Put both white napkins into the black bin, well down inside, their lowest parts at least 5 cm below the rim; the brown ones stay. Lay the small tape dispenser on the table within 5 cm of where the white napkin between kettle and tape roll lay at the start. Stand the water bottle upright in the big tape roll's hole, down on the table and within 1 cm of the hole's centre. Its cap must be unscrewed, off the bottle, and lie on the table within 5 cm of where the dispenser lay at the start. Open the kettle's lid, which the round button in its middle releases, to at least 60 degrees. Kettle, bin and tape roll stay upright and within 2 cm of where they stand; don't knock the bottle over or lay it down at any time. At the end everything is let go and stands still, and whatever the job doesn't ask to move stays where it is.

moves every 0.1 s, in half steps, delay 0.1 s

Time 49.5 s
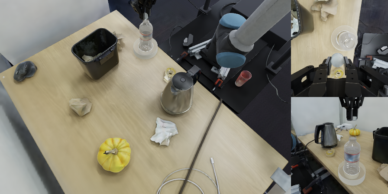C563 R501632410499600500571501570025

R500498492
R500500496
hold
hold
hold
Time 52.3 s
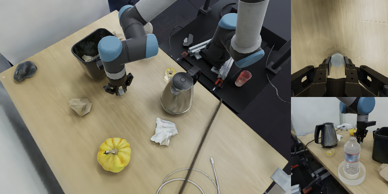C563 R473686352500600500585500553025

R500498504
R500498504
R500498502
R500498502
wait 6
R502512502
R502522502
R502530502
R502536502
R500530500498500498521
R500524500498500498521
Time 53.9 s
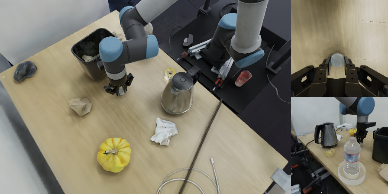C563 R473689352500600500585500553025

R500516500498500498521
R500512500500500500521
R500510500500500500518
R500508500
R502508500
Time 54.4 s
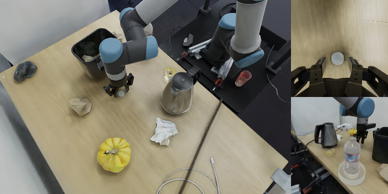C563 R473690352500600500585500553046

R502506500
hold
hold
hold
hold
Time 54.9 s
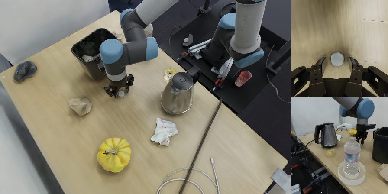C563 R474692352500600500585500553046

hold
R500472498500502500507
R500448498500504500507
R500424498500512500539
R498406498500518500539
R498420498500516500534
R498440498500512500532
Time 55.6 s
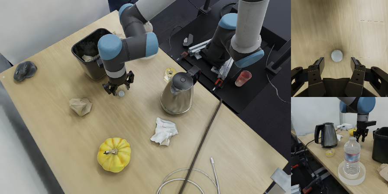C563 R474684352501600500588499548065

R498462498500506502520
R498476498500504502505
R500484498
R500488498
R500490498
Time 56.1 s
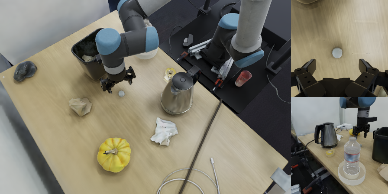C563 R474680352501600500589499545085

R500494498
hold
hold
hold
hold
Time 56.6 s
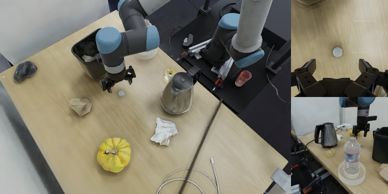C563 R474678352500600500589500545085

hold
R502502498
R506502488500504500500
R514502474500510500500
R523502458500520500500
R533502439500528500500
R545502423500536500500
R554502407500542500500
R566502397500548500500
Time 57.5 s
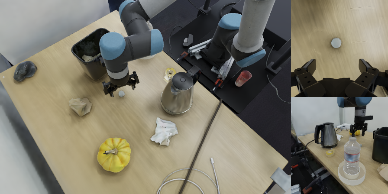C563 R478678344500600500594500533085

R576502387500554498500
R586504382500558498500
R592504378500560498500
R600504378500562498500
R604504380500562500500
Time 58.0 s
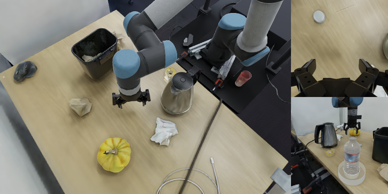C563 R489678328500600500600500508085

R606504386500562500500
R606504392500560500500
R604504400500556500500
R598504410500552500500
R589504420500548498500
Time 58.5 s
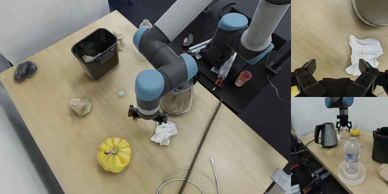C563 R506678310500600500597500474085

R577504435500540498500
R563504447500532498500
R547504463502524498500
R532504475502516500500
R518504486502510500500
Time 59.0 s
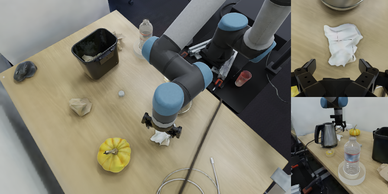C563 R516678301500600500590500457085

R510504494
R504506498
R502506500
R500506500
R500504500
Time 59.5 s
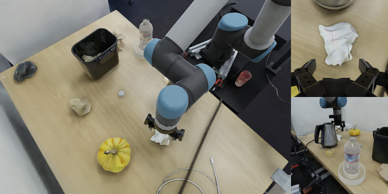C563 R517678301500600500589500455085

hold
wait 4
R504510506
R506520510
R508530516498498498500
R508528516
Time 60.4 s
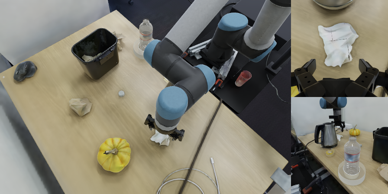C563 R518679301500600501589500455085

R506534516
R506536514
R504538514
R502542512
R502546508
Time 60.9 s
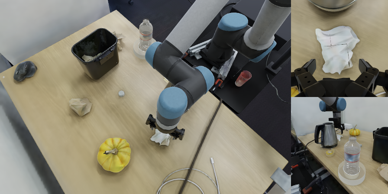C563 R519685303501600500590499456085

R500540506
R500540504
R498538504
R498530504500500500460
R498522504500500500460
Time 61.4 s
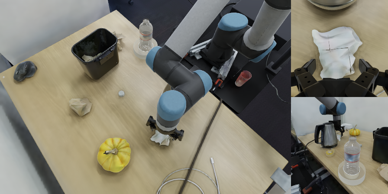C563 R519691303501600500590499456085

R498514504500502500460
R498508504
R498504504500502500463
R498504504500500500468
R498504504500500500470
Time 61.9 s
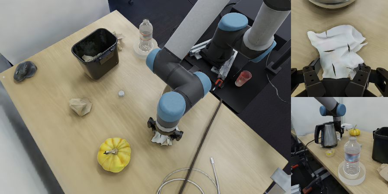C563 R519692303500600500590500456063

R498504504500500500473
R500504504500500500475
R500504504500500500477
R500504506500500498479
R500504506500500498481
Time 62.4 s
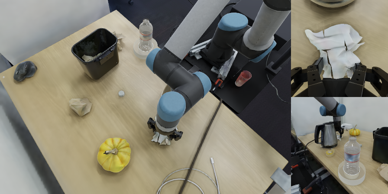C563 R519692303500600499590500456055

R500504506502502498481
R502504506502502498482
R502504506
R502504506
R502504506
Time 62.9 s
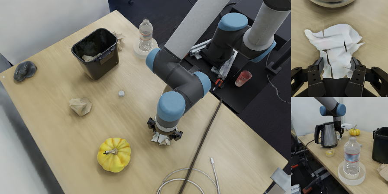C563 R519692303500600499590499456054

R502504506
R500472506
R498442508500498500490
R481408530500488500490
R463384551500476500485
R443370573500466500491
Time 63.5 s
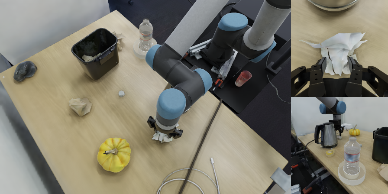C563 R518687304501600500590499457041

R432364587500458500500
R443392571500466500500
R439392575500462500500
R435390579500460502500
R430380589500456502500
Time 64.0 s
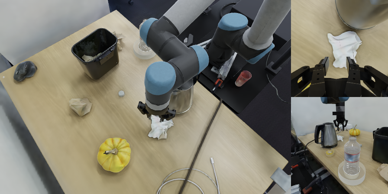C563 R509668316501600500597499477036

R422370597498452502500
R439398577498464502500
R437394579498462500500
R437390581500462500500
R435388583500460500500
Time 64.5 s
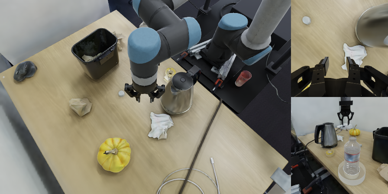C563 R499653328501600500600499498036

R435388583500460500500
R451414563498470502500
R467438545498480502500
R482462526498488502500
R492476514
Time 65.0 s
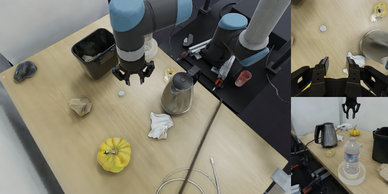C563 R491640338501600500599499515036

R496484508
R498488504
R498492502
R500494500
hold
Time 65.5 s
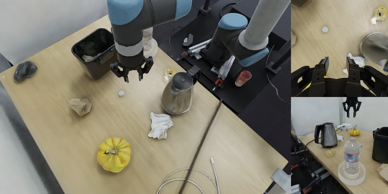C563 R491639339501600500599499516036

hold
hold
hold
hold
R500502500502500500540
R500502500502500500540
